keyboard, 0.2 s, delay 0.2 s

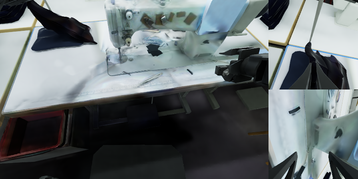R 331 337 315, -20 62 76, -11 -79 61, 59. L -437 237 569, -12 61 78, 93 -19 30, 9. Base. Camera 420, 0 87 50, 100 0 0

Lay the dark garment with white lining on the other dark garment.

L> a5 f8 w1 i1 e1 x9
